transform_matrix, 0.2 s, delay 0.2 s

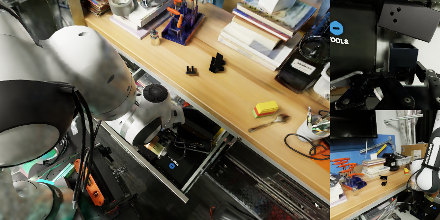R 429 34 231, 0 0 -100, -34 94 0, 51. Camera 287 -242 1052, 25 40 -88, 83 -55 -2
matrix: -0.940 -0.342 -0.001 0.429 -0.342 0.940 -0.001 0.034 0.001 -0.001 -1.000 0.231; gripper: 0.051

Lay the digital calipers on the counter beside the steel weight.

matrix: -0.939 -0.343 0.000 0.429 -0.343 0.939 -0.002 0.034 0.001 -0.001 -1.000 0.256; gripper: 0.061
